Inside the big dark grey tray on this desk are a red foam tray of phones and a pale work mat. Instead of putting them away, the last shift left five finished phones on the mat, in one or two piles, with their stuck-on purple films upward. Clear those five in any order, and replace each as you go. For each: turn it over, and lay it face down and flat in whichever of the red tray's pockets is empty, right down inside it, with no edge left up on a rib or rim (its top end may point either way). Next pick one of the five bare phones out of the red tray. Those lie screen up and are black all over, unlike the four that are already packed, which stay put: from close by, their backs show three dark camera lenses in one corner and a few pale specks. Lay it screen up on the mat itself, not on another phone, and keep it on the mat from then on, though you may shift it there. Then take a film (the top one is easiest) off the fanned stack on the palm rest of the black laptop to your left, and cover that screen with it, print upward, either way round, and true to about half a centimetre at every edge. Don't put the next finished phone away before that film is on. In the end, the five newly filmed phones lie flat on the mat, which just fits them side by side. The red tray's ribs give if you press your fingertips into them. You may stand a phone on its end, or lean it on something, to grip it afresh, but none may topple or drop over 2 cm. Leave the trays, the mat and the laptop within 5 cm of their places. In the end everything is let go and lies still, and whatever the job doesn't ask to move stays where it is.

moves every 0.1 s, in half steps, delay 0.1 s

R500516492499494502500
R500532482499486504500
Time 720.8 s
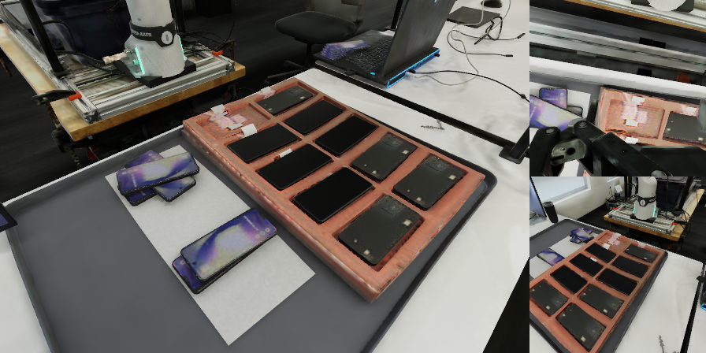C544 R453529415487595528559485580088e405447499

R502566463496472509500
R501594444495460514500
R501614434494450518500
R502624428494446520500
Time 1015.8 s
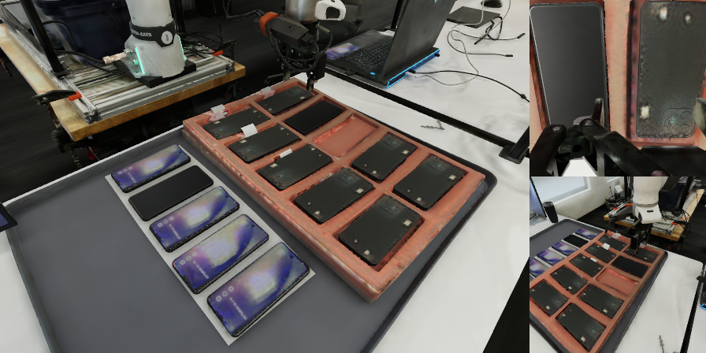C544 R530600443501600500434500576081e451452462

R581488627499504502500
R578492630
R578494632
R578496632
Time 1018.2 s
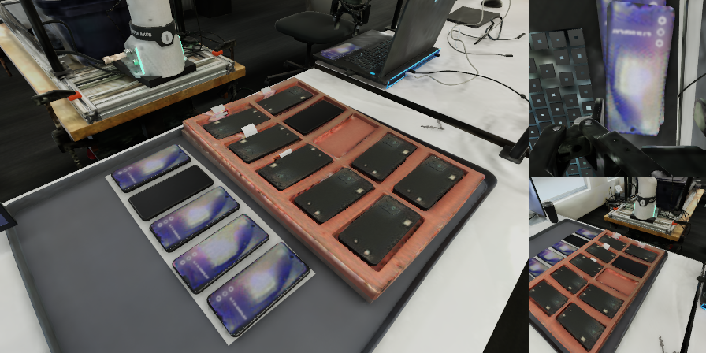C544 R577598533500600500437500578081e488473480

R503500497
R502500500
hold
hold
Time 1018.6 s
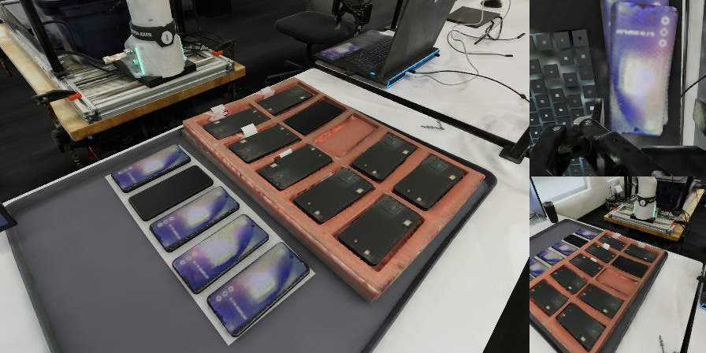C544 R578598532499600499437500578081e488473480

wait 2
R503518503502502500500
R508536506
R508536506501504498500
R510542508
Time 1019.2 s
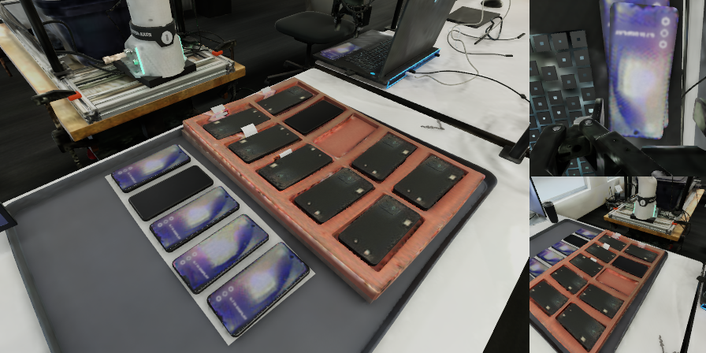C544 R577601532498600499437500578081e489475480

R512540509501506496500
R512538509503506495500
R512532509503506495500
R512524509503506495500
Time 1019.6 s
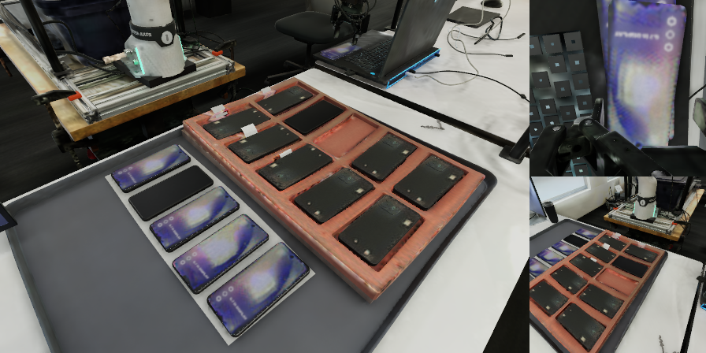C544 R577606532498600498437500578081e492478481

R512520507503506495500
R512520507503504495500
R510518508503504495500
R510518508503504495500
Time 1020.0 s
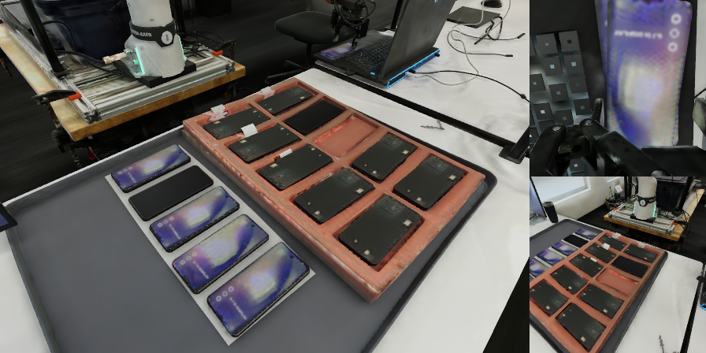C544 R578609533497600498438500578081e493480481

R510518508503504495500
R510514506503504493500
R510510506503504493500
R510506506503506495500
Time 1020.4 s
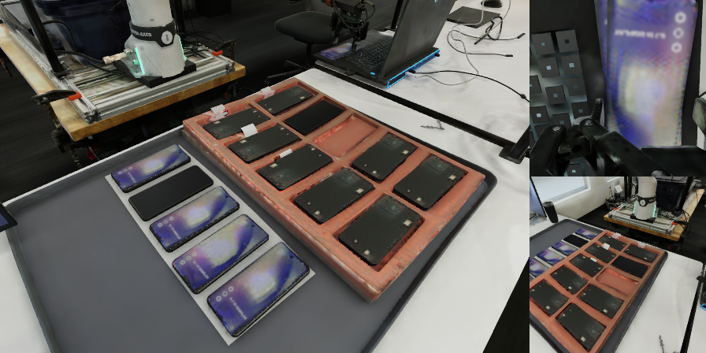C544 R578611533498600498437500578081e494481481

R508502506503506495500
R508502506503504495500
R508502506503504495500
R505502505503504495500
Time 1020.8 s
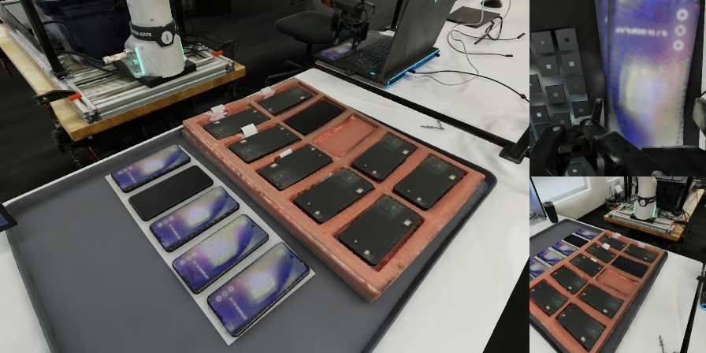C544 R579611533499600499438500579081e494481481

R501502504
hold
R496500499
R493500497
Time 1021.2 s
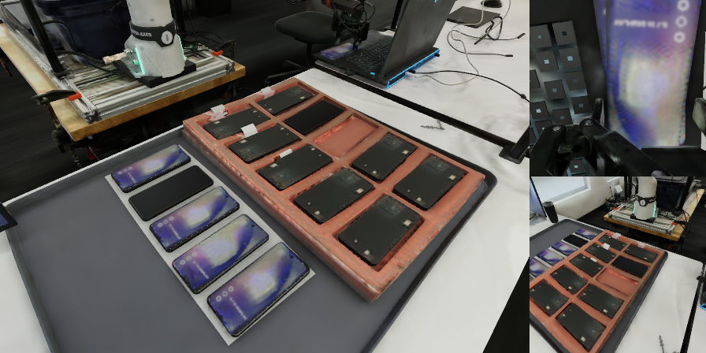C544 R580611534500600500439500579081e494481481

R493500497
R495498497
R495498497
R497496497
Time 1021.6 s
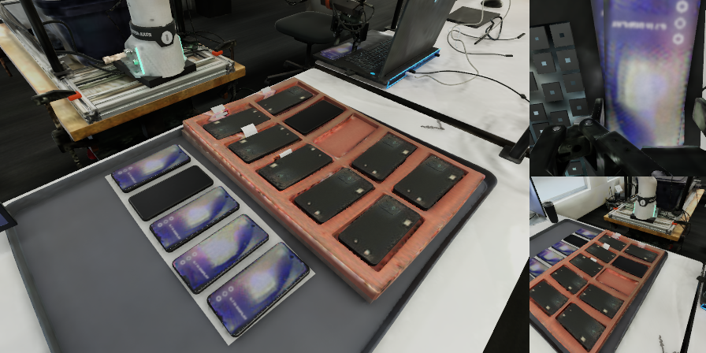C544 R579612534500600500439500579081e494481481

R499496496
R499492496
R499490494
R499492494
R497492495
R497494497
R497496497
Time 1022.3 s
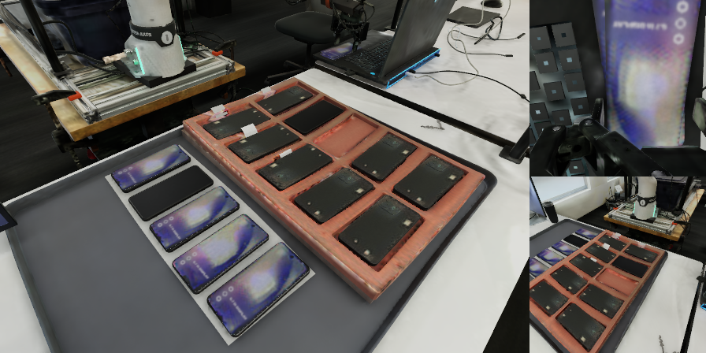C544 R579611533501600500439501579081e494481481

R497496497
R497496497
R497496497
hold
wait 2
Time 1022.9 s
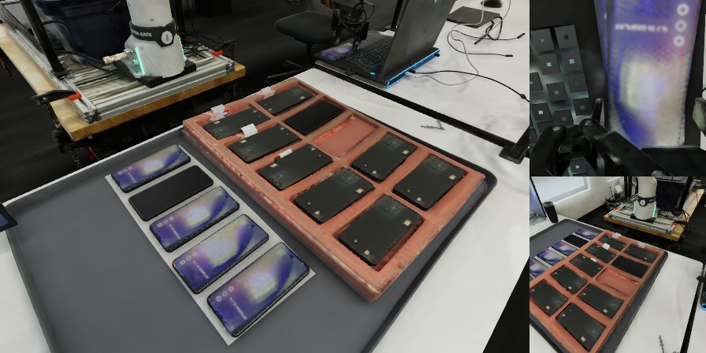C544 R579611533501600499439501579081e493480481

hold
hold
hold
hold
hold
hold
R499502504
R499502504
R499502504
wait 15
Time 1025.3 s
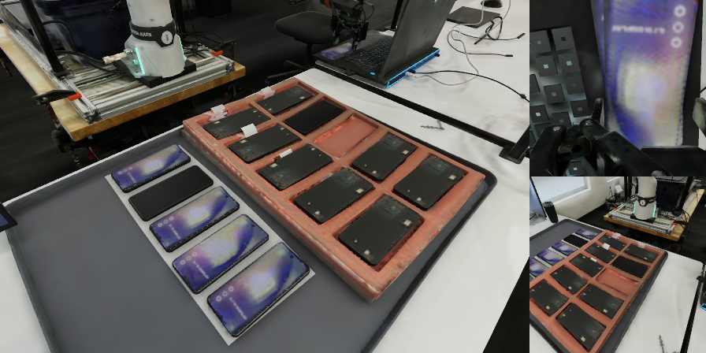C544 R579611533500600500439500579081e493480481

R502502500
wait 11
R502500500500500500478
R502500500500500500478
R502500500500500500481
R499502502500498500491
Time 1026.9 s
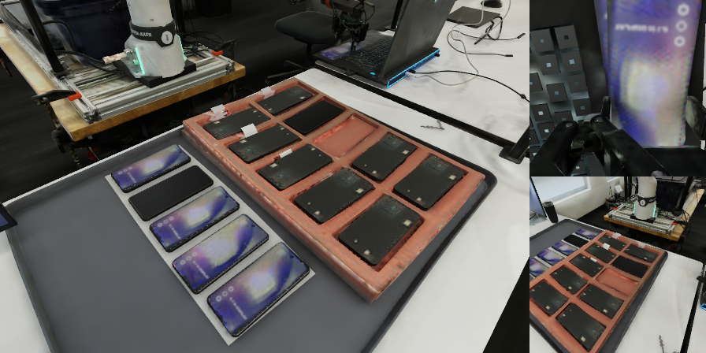C544 R579610534500600500439500579059e494481481

R497508495
R497508495
R497508495
R497508495
R497506495
R497506495
R497506495
R497506495
R497506495
R497506495
R497506495
R497506495
R497506495
R497506495
R497506495
R497506495
R497506495
R497506495
R499506494
R497506495
R497506495498500500520
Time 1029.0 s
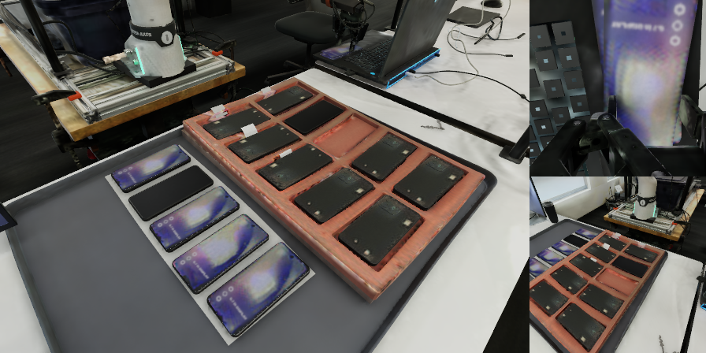C544 R579610534500600500439500579059e494481481

R497506495498500500520
R499506494498500500517
R501502494498502500507
R503496497
